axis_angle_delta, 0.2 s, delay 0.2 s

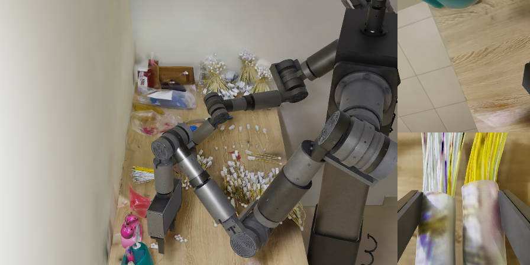R 623 -4 48, 64 25 -72, 35 -94 -1, 46. L 447 430 186, -2 2 -100, -1 -100 -2, 80. Camera 37 1524 1361, 23 -78 -58, -96 -28 0

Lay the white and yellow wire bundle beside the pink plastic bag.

right position: 0.6 0.3 -1.4; rotation: 0.03 0.93 0.37 0.1; gripper: 3.4
left rotation: 0.16 -0.17 -0.97 0.1
